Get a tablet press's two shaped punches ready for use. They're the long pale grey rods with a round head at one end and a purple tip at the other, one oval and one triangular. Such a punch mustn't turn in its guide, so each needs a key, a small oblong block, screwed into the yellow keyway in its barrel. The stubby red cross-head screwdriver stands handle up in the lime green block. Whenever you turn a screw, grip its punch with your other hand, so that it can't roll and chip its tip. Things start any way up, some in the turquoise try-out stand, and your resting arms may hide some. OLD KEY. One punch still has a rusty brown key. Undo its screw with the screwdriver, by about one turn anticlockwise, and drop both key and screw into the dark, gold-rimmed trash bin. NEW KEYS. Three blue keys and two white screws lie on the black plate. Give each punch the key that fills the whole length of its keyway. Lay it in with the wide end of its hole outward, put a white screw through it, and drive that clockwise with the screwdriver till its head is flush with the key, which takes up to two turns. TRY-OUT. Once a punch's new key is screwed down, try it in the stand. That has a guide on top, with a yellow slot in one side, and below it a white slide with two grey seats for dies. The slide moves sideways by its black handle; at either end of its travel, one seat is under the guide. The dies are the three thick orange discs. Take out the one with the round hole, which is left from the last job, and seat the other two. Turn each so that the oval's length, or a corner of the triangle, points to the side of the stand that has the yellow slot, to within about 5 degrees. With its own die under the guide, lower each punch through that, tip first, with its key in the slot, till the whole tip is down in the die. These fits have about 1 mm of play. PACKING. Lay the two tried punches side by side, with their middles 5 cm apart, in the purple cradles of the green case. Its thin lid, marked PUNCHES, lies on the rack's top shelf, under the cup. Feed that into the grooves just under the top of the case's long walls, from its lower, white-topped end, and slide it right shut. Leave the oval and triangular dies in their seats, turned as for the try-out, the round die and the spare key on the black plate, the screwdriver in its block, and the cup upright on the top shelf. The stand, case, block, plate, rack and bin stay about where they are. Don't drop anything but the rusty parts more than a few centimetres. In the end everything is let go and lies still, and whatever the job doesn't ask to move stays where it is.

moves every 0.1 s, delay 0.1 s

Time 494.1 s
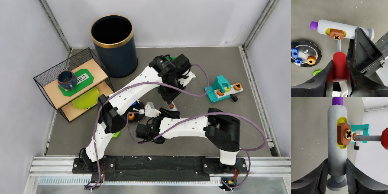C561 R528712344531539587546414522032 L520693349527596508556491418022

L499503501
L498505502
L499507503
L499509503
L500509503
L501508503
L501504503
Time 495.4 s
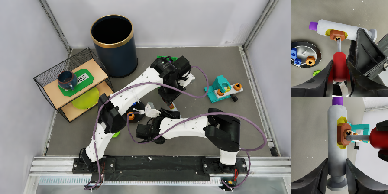C561 R529713344531539587546414522032 L520696349525596507556491418022

R499498500 L501500504
R499498501 L501499504
R499498501 L501499504
R499498501 L501499503
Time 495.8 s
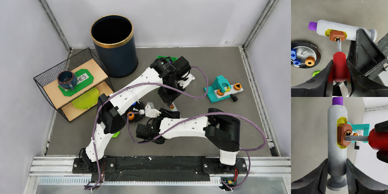C561 R529713344531539586546414522032 L520696349526596507556490418022

R499498500 L501499503
R499498501 L501499503
R499498501 L500495503
R499498500 L498492502
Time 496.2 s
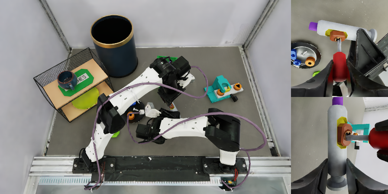C561 R529713344531539586546414522032 L520696349526596507556490418022

R499498500 L497488501
R499498501 L496484500
L497486498
L497490494
